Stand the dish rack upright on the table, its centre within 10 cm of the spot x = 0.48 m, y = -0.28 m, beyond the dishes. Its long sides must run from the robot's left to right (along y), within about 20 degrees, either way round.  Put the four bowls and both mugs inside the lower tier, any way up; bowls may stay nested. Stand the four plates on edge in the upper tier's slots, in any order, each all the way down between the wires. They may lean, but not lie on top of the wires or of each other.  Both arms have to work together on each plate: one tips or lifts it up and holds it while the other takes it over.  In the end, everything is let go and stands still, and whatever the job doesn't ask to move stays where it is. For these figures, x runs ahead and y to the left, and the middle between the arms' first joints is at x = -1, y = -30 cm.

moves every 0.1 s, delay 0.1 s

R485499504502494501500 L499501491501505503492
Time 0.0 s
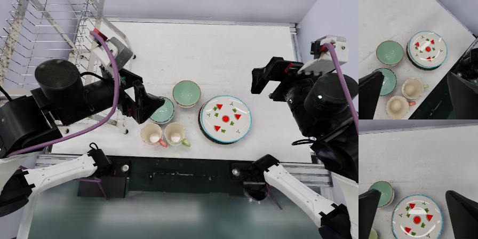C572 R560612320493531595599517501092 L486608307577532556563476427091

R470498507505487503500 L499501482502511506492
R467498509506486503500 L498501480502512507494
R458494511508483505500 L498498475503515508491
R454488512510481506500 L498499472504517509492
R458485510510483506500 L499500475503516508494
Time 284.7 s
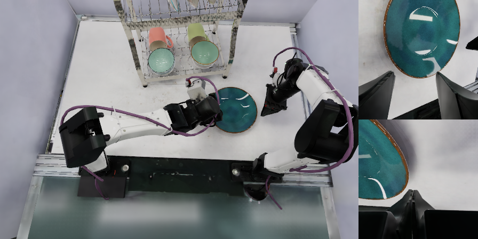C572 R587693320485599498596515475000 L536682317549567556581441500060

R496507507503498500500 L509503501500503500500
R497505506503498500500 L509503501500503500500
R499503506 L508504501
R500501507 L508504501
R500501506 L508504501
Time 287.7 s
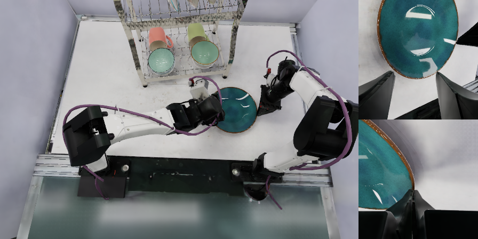C572 R584698321485599500597515480000 L538682317550567555581441498060

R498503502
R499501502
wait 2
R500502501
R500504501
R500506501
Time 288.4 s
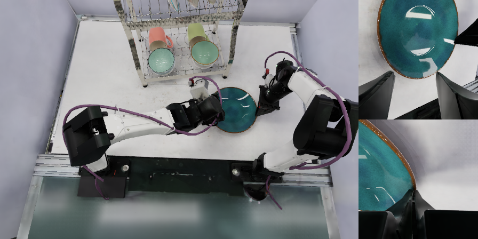C572 R584699322485599500597515481000 L538682317550567555581441498060

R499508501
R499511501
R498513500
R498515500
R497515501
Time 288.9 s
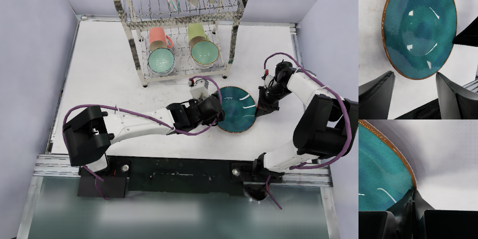C572 R584701321485599500597515481000 L538682317550567555581441498060

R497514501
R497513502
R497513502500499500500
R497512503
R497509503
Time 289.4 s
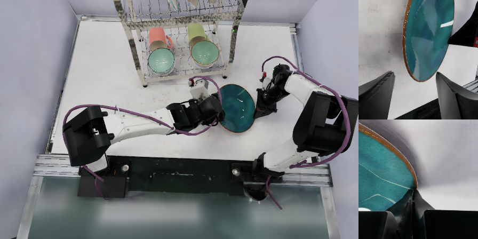C572 R584705321485599499597515482000 L538682317550567555581441498060

R498506503
R498506503
R498506503
R498506503
R498506503
R498506503
R498506503
R498506503
R498506503
R498506503 L505503506
R498506503 L510506512
R498506503 L513511517500500500494
R498506503 L513516518500500500494
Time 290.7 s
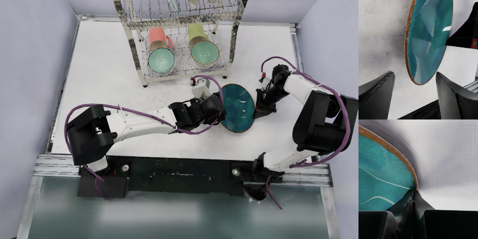C572 R584705321485599498597515482000 L540683319550567555581441498059

R498506503 L509518516500500500485
R498506503 L508518514500501499489
R498506503 L507517513501501499481
R498506503 L507515514501501498488
R498506503 L506509510501501498481
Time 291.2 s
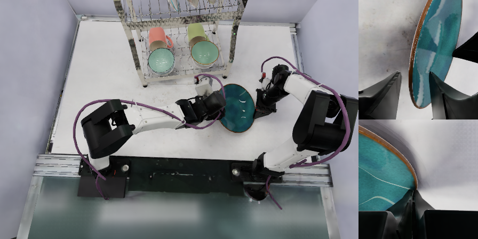C572 R584705321485599498597515482000 L543692325549568555582442499037

R498506503 L505503506501501498489
R498506503 L504497503501501498492
R498506503 L503495501
R498506503 L502496501
R498506503 L501497501
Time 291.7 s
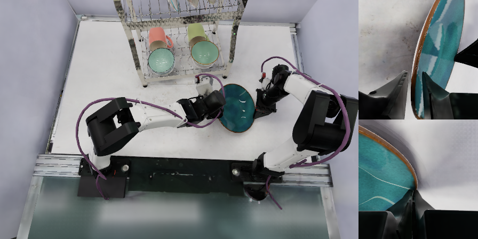C572 R584705321485599498597515482000 L544694326550567555581441498022

R498506503 L501497500500500499490
R498506503 L501498500500500499490
R498506503 L501498501500500499493
R498506503 L501498501
R498506503 L501498500
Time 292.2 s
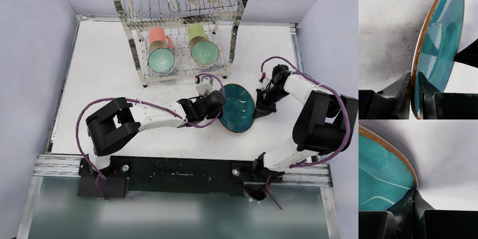C572 R584705321485599498597515482000 L544694326550567555581441498012

R498506503 L501498501
R498506503 L501498500500500499488
R498506503 L501498500500500499488
R498506503 L501498500500500499493
R497506503 L501498500
R497506503 L501498500
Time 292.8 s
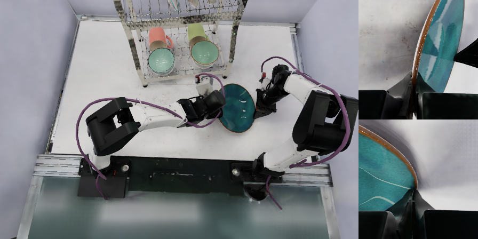C572 R584705321485599498597515482000 L544694326550567555581441498004

R497505503 L501498500
R502491502505498499500 L501498500
R507477502508495499500 L501498500
R511463502512493498500 L501498500
R511465503511494498500
R507456497514493497514 L495484501499500502497
R503450492516491497507 L490470502499501504497
R491449486519488496510 L484457503498501506497
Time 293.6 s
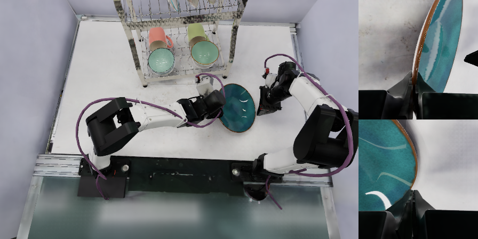C572 R585696322487599510599514492005 L544693326550568554581441498004

R480451480521487495500 L478447503498501507497
R471462476519487496512 L470441503499501506497
R466471476517487496509 L466435502500501504497
R476480482512492496506 L474439502
R478481485513494496509 L475437503503501497497
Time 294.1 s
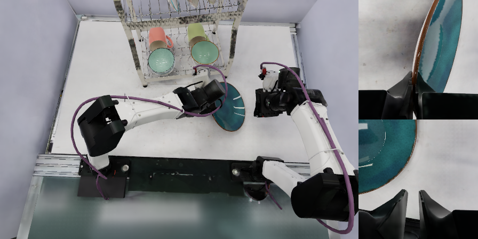C572 R575680315488593534599508514018 L534687327538578549590456500004

R479480486514496496509 L477436504503501495497
R482482487513497496506 L481438504504501493497
R480478487516497496509 L477436505504501493497
R480477487517498496508 L475435505504501493497
R483482489514499496506 L479440503504501493497
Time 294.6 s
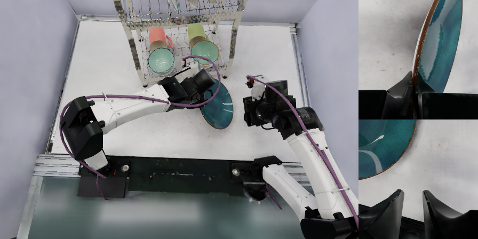C572 R564674309485587548595500530031 L522678328533582547593463501004

R483479489516500496509 L476440503504501493497
R484478491517501496509 L473441502504502494497
R486480492516502496506 L477445501504502494497
R485476493518502498509 L474444501504502495497
R485474495519503498508 L472444501504502495497
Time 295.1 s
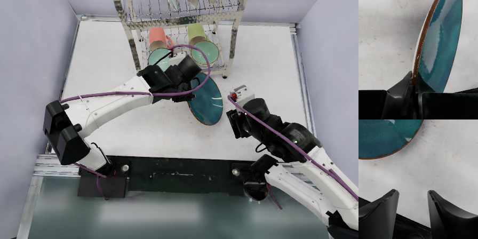C572 R552668302480579558589489545043 L510668330529584545594467501004

R487474498519504499506 L475448500504502495497
R484470498521503500507 L471448500504502495497
R484466501523504501507 L469447499504502496497
R486466503521504502505 L474452497504502495497
R482467503523502503505 L484459497504502495497
